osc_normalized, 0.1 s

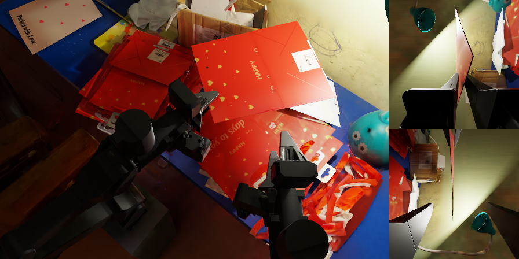R 243 21 307, 79 61 -2, 2 1 100, 84. L 258 183 294, 98 -19 -3, -3 1 -100, 7. Camera -23 1 875, 32 26 -91, 63 -78 0

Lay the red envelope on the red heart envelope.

[0.000, 0.000, 0.000, 0.000, 0.000, 0.000, -0.95, -0.012, 0.137, -0.063, 0.005, 0.009, 0.144, 1.00]
